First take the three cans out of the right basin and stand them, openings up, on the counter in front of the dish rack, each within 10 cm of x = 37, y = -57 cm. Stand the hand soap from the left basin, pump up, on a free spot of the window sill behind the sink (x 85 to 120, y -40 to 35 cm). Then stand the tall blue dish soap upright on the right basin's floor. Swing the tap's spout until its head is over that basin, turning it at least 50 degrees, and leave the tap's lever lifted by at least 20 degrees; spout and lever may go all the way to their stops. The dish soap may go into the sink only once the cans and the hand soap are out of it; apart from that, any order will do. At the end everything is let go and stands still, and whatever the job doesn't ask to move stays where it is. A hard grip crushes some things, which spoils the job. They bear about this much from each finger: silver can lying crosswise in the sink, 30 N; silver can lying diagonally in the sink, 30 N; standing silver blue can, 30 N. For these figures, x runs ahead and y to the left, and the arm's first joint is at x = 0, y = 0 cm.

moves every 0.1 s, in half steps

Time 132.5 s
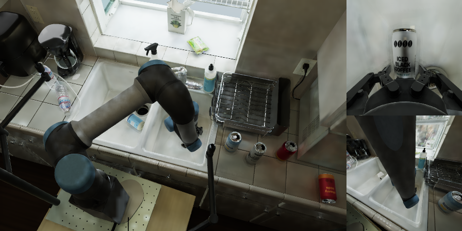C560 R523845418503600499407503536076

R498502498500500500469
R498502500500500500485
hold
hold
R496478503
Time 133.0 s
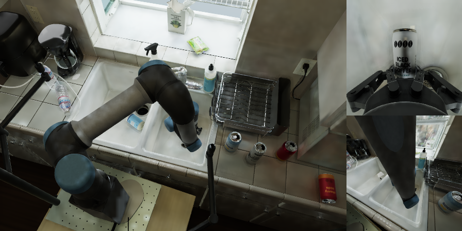C560 R523845418503600499407503536053

R495456505
R492418513
R492398515
R494404515
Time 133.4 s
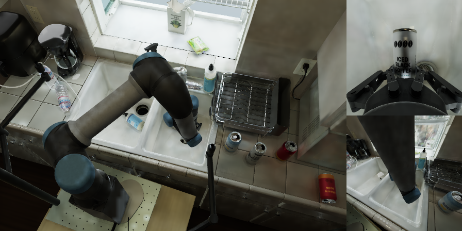C560 R522831420502600499407503536053

R497424512
R497462508
R498482504
hold
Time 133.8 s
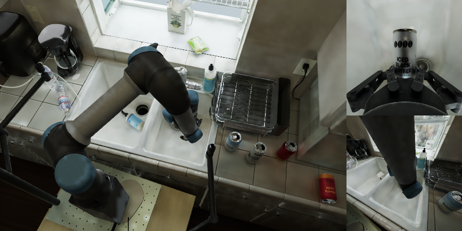C560 R521825421503600499407503536053

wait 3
R496478503
R489458507500502502500
R478420501497506508500
R468398494492510513500
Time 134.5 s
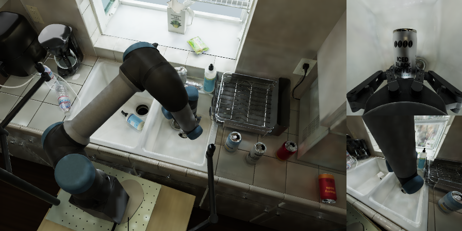C560 R518815421499600497408501538053

R463374473487520527500
R461366457484528534500
R467360438479536544500
R474364430476538547500
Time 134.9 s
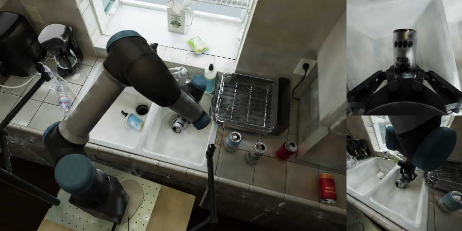C560 R511791412475596488417486555053

R495366425474540551500
R511364423472540551500
R534370421469544555500
R544376421469546557500
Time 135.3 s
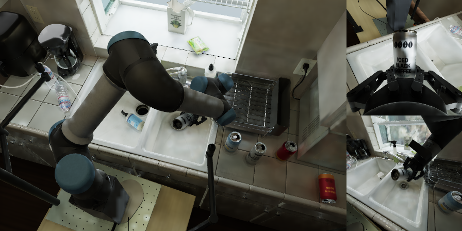C560 R513767398440578482443474578053

R564402423469554559500
R573424426469558559500
R589454434467564556500
R594468441467566552500
